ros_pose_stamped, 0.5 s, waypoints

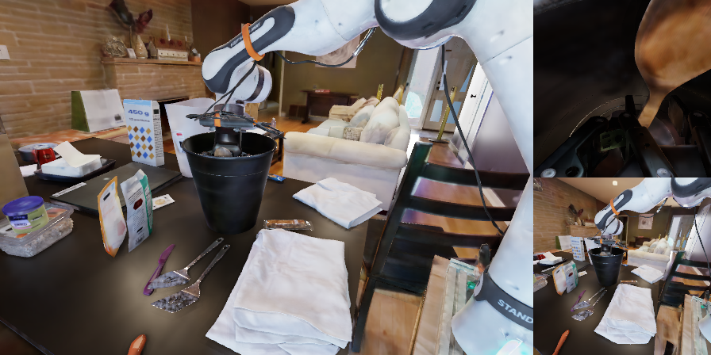R 638 36 172, -24 35 -90, 80 59 1, 38. Camera 166 502 487, 53 -75 -40, -80 -59 4
pose: {position: {x: 0.6382, y: 0.0360, z: 0.1722}, orientation: {x: -0.438, y: -0.872, z: -0.104, w: 0.192}}
gripper: {position: 0.0376}

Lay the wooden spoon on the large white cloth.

pose: {position: {x: 0.6364, y: 0.0365, z: 0.1761}, orientation: {x: -0.438, y: -0.873, z: -0.101, w: 0.188}}
